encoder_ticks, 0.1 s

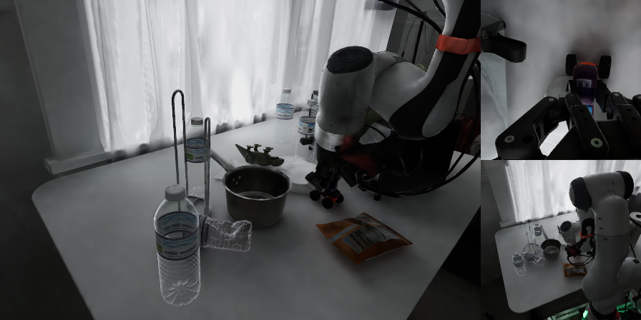R joints 7 22 -17 -141 -80 167 76, 463 -82 41, 19 -35 -92, 12 94 -33, 27. Camera 120 491 412, 69 -58 -43, -63 -77 4
2125,2296,1852,443,1134,3951,2912,27

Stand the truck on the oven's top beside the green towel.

2129,2256,1866,418,1193,3924,2856,0
